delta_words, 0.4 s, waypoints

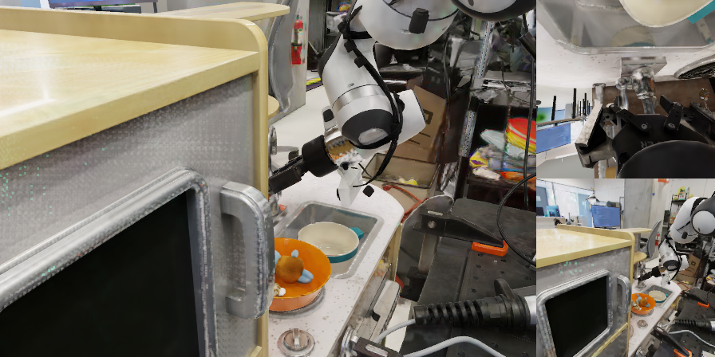R -7 420 884, -80 56 22, -34 -11 -93, 88. Camera 563, 0 42 91, 100 0 0

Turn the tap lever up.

R right 20 up 13 near 15 tipleft 1 close 1
